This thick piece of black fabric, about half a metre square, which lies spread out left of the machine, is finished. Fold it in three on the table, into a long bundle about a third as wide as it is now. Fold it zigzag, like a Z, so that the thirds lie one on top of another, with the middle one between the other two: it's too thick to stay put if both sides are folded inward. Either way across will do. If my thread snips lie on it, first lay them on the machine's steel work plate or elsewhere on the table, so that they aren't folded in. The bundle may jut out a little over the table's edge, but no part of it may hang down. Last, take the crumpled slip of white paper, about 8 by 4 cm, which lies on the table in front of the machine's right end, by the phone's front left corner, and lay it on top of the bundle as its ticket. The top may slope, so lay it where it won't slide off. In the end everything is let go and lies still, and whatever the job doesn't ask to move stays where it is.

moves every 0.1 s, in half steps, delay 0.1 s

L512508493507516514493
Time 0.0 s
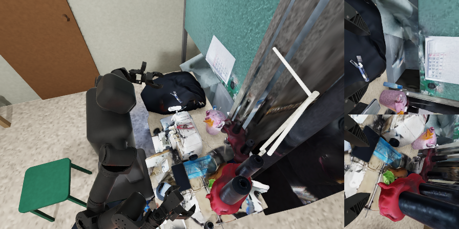C554 R517722296563559551564499423094e411725274 L488722485597525501501499400095e371744447

L523514487514534526494
L529510488517540528488
L529514488516540530491
L530514486516540530488e531414642
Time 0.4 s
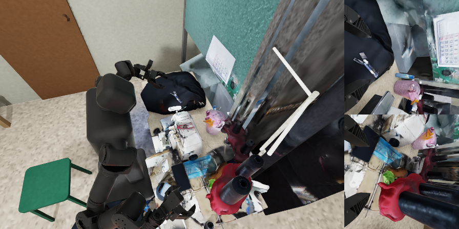C554 R517722296563559551564499423094e411725274 L493725482588543482477507403086e374737470

L529516488518540531491e536400631
L528518490518540531488
L529518488516540530491
L528518487516540530488
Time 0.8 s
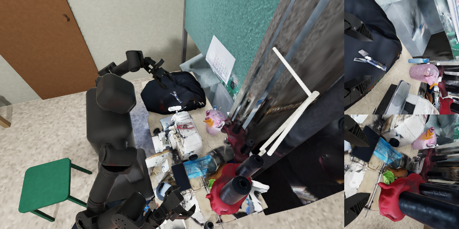C554 R517722296563559551564499423094e411725274 L499728479568564465448510415074e383716496

L527518489518538531492
L523514487514532526488
L512510503510522518491
L511512505512526522494
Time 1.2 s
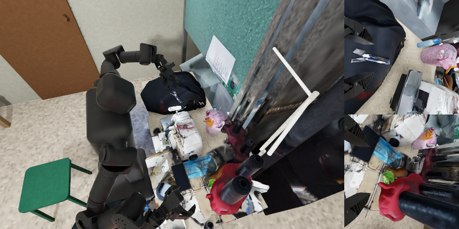C554 R517722296563559551564499423094e411725274 L503731476546578458428506431063e394693509

L520522494512524518495
L531530478508520513500
L522546481503510507500
L514556483
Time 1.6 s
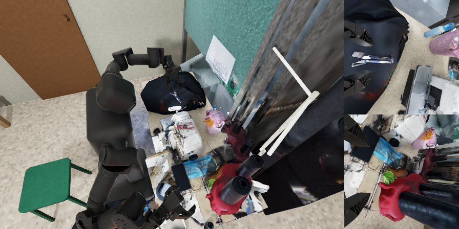C554 R517722296563559551564499423094e411725274 L506737476529586459417500444056e408696509

L504538493
L499516497
hold
hold
